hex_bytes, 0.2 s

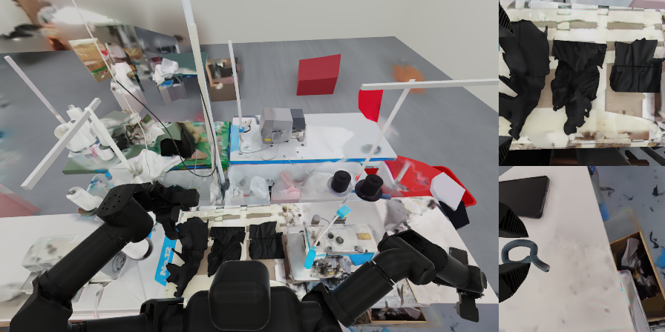R 808 1031 231, 35 90 25, -91 27 31, 27. L -256 719 345, 21 98 4, 2 4 -100, 94. Camera 1123, -2 75 66, 100 3 0

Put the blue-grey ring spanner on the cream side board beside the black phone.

88370E8DB8B47FAAE1FFF800800800800800800000
